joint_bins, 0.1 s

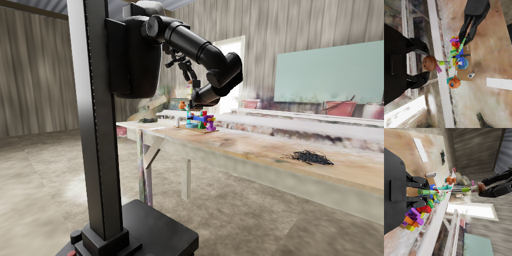R joints -12 -58 53 -124 -42 2 -14, 425 -46 148, 72 64 -28, 66 -75 1, 16. L joints -111 37 -98 -103 -25 -33 -66, 514 42 325, 47 -14 -87, 28 96 -1, 54. Camera -577 -840 258, 76 62 -18, 63 -77 0

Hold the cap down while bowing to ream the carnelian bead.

128 130 129 129 129 127 126 0 128 128 128 128 128 128 128 107
